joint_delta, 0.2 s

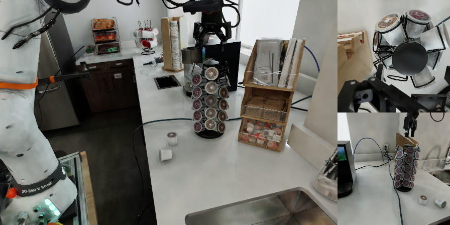R joints 5 24 2 -72 -1 96 -16, 678 85 387, -1 0 -100, -40 92 1, 88. Camera 196 -556 561, 34 80 -49, 90 -44 -9

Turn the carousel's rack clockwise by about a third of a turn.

R501493500447500551507500
